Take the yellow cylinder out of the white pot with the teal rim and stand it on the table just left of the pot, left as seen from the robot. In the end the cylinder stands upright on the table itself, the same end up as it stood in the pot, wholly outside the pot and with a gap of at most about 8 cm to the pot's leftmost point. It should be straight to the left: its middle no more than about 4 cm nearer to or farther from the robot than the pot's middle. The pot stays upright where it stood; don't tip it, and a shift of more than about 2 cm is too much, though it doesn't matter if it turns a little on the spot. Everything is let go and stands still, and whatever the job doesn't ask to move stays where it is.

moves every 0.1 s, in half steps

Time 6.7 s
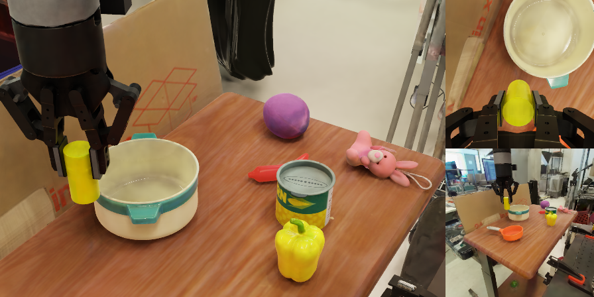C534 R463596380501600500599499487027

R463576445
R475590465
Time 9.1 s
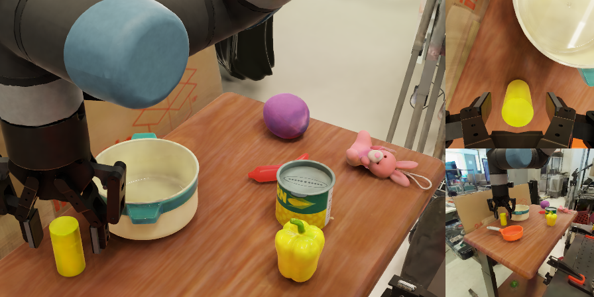C534 R459615374501600500599499487058

R500456500
R498434501
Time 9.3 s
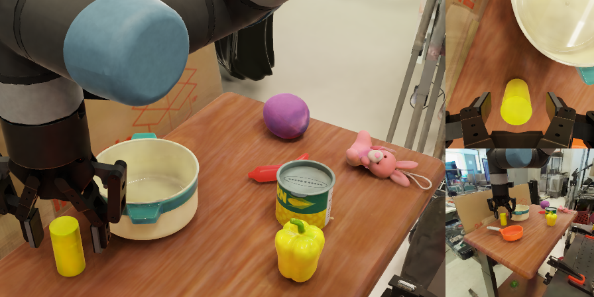C534 R459614374501600500599499487059

R497404504
R496382505
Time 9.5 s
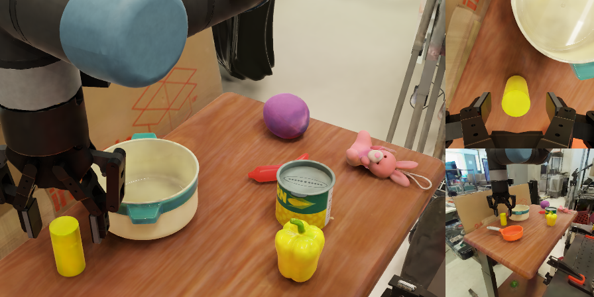C534 R459609374501600499599498487059

R496378505
R496380505
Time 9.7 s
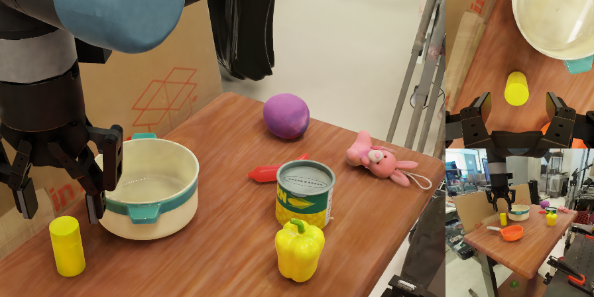C534 R459603374502600499599498487059

R496398505
R497416504
